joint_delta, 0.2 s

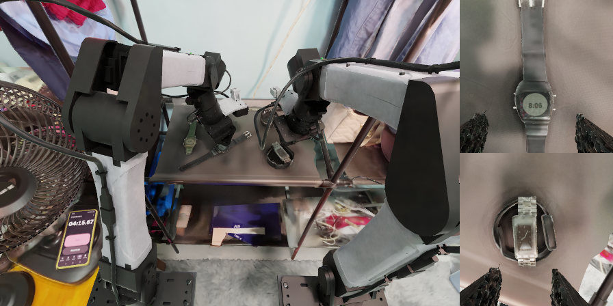R joints 10 91 66 -46 0 -14, 341 -131 108, 30 5 -95, 39 -92 8, 36. L joints -15 115 84 -48 10 39, 398 52 58, 14 -22 -97, -83 -56 0, 64. Camera -88 7 573, 63 2 -77, 3 -100 -1

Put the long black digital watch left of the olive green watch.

R500500500500500500499 L499512492519499499501
